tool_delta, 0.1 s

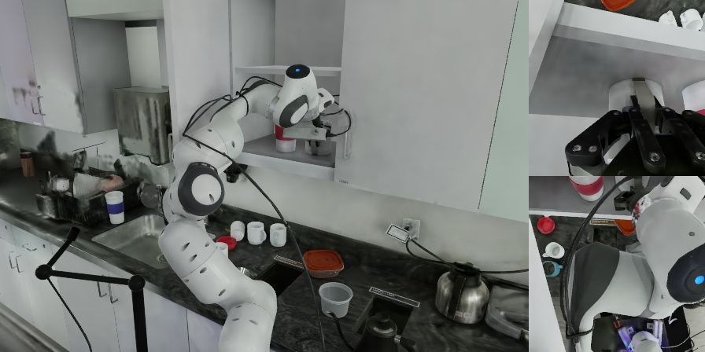R 176 313 1326, 24 75 62, -93 0 36, 20. Camera 887, 0 31 95, 100 0 0

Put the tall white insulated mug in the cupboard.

R500502499500500500529
